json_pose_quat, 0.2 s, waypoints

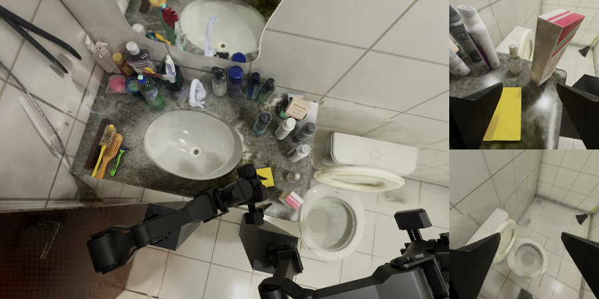R 158 -513 280, 35 -67 -66, -88 -47 1, 86. L 199 -119 106, 31 -77 -56, -93 -36 -2, 77. Camera 148 9 927, 19 4 -98, 22 -98 0
{"right": {"position": [0.158, -0.513, 0.280], "rotation": [0.218, 0.781, -0.467, 0.354], "gripper": 0.086}, "left": {"position": [0.199, -0.119, 0.106], "rotation": [0.258, 0.728, -0.503, 0.389], "gripper": 0.077}}

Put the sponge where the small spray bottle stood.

{"right": {"position": [0.158, -0.512, 0.280]}, "left": {"position": [0.217, -0.098, 0.086], "rotation": [0.184, 0.777, -0.525, 0.294]}}
